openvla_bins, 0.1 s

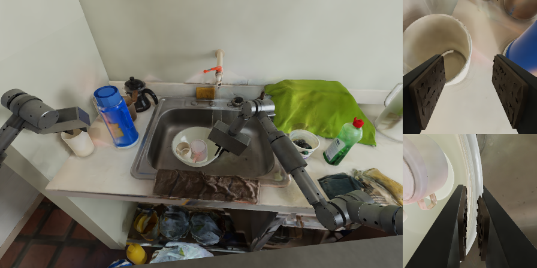R 76 87 860, -27 57 77, 86 50 -7, 6. L -471 -17 730, -14 21 97, 96 -20 18, 39. Base. Head -6 45. Camera 657, -1 -70 -71

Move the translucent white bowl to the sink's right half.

139 132 131 127 134 131 0 128 128 128 128 128 128 132 128 128 128 128 128
